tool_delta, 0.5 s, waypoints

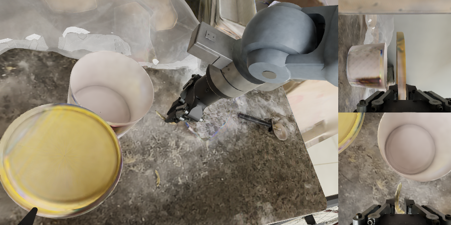R 234 527 324, -10 99 10, 23 -7 97, 15. L 12 527 107, 32 -1 95, 0 -100 0, 14. Camera 708, 35 79 50, 91 -41 0

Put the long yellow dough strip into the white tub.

R585538519497510487485 L500500500500500500486
